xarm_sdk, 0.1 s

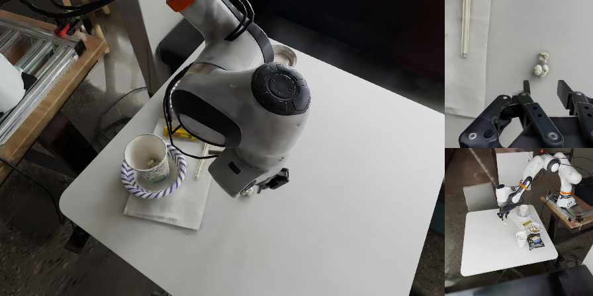R 690 9 62, -2 1 -100, 95 32 -2, 42. Camera 712 -207 653, -17 42 -89, 92 38 1
arm.set_servo_cartesian([689.5, 8.7, 61.9, -179.1, -0.6, 108.5])
arm.set_gripper_position(404)

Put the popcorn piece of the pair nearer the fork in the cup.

arm.set_servo_cartesian([695.5, 16.1, 39.3, -179.9, -0.1, 108.5])
arm.set_gripper_position(405)
